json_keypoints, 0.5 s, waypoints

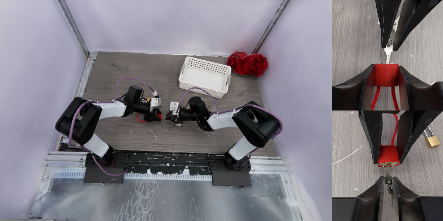R 221 10 78, 16 93 -35, 97 -8 21, 15. L 227 51 72, 1 -89 -45, -100 -2 2, 34. Camera -192 26 909, 48 -1 -88, 2 -100 2
{"right": {"points": [202.5, -100.8, 119.7, 204.2, 11.7, 74.6, 237.9, 8.8, 81.8]}, "left": {"points": [226.4, 157.6, 126.7, 200.4, 50.0, 73.0, 254.4, 51.2, 71.8]}}

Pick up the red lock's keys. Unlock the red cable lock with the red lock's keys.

{"right": {"points": [201.7, -117.7, 118.1, 206.5, -5.1, 74.5, 233.8, -7.4, 80.6]}, "left": {"points": [226.4, 156.9, 127.3, 203.5, 49.3, 73.7, 250.6, 50.1, 72.7]}}
